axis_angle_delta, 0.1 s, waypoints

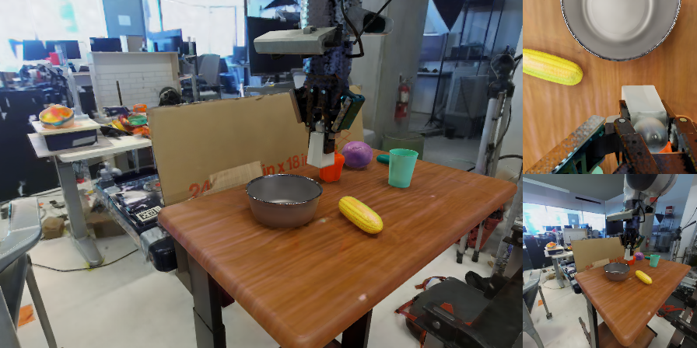R 617 45 98, 2 0 -100, 100 4 2, 31. Camera 243 430 242, 77 -53 -35, -57 -82 -1

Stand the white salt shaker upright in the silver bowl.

position: -1.2 4.7 5.3; rotation: -0.02 0.89 -0.46 1.5; gripper: 0.0
